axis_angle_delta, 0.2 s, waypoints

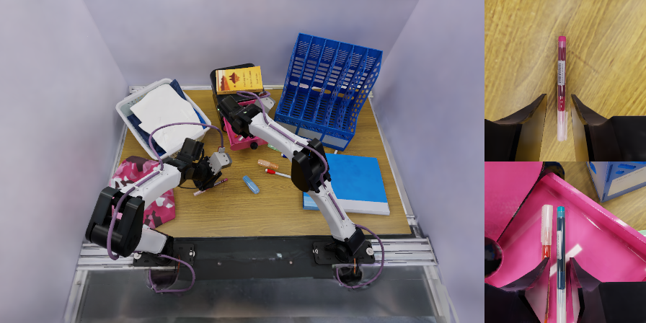R 473 -5 100, 68 -36 -64, -60 -77 -21, 22. L 255 155 44, 27 -51 -82, -89 -46 0, 27. Camera -164 42 953, 48 -1 -87, -1 -100 0

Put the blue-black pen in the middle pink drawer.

right position: -1.0 0.0 1.0; rotation: 0.06 0.75 0.66 1.3; gripper: 2.3
left position: -0.4 -0.2 -3.2; rotation: 0.22 -0.02 -0.97 0.9; gripper: 2.8
